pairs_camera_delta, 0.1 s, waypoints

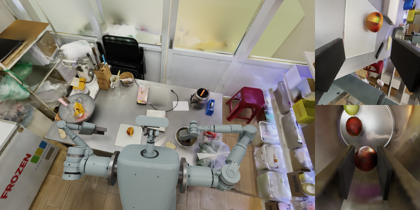R 240 296 1343, -1 57 82, 98 -18 13, 26. L -432 213 1309, 83 23 51, 55 -48 -68, 60. Camera 1371, 2 -52 -86

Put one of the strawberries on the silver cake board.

R: position x=-11 y=-47 z=-58 rotation rx=+0.8 ry=+0.0 rz=+0.2 grip=-2 | L: position x=+0 y=+1 z=+0 rotation rx=+0.2 ry=+0.2 rz=-0.2
